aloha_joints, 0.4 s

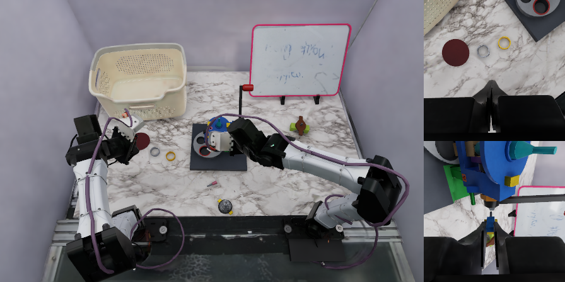R joints 55 81 59 -26 24 -50, 286 -70 171, 68 24 -69, 72 -3 70, 12. L joints 17 56 50 -52 39 45, 233 296 176, 58 -46 -67, -62 -79 0, 0. Camera -168 55 940, 49 -1 -87, -1 -100 1
[0.303, 0.971, 0.872, -0.912, 0.682, 0.792, 0.00, 0.955, 1.421, 1.035, -0.454, 0.427, -0.870, 0.13]

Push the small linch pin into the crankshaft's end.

[0.303, 0.971, 0.872, -0.912, 0.682, 0.792, 0.00, 0.935, 1.430, 1.032, -0.438, 0.407, -0.880, 0.00]
